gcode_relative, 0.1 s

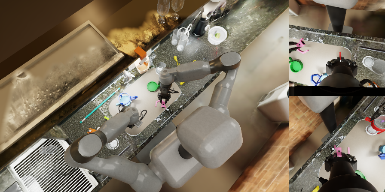R 285 -170 63, -28 16 -95, 70 71 -9, 26. L 289 97 79, -9 -2 -100, -25 97 0, 8. Camera 132 133 1272, 23 -18 -96, -62 -79 0

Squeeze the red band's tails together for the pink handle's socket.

T1 G91 G1 X0.0 Y0.9 Z1.7 A-0.1 B0.7 C-0.5 S0.0
T2 G91 G1 X0.0 Y0.0 Z0.0 A0.0 B0.0 C0.0 S0.0
